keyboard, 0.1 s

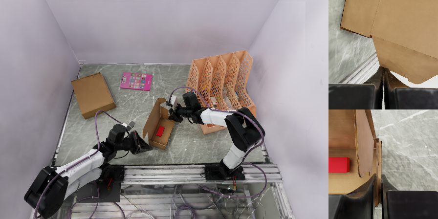R 69 903 492, -76 59 27, 34 0 94, 8. L -38 872 299, 84 46 29, 43 -89 17, 0. Camera 949, 3 86 51, 100 -4 0

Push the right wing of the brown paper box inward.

R> x8 L> r1 w3 q1
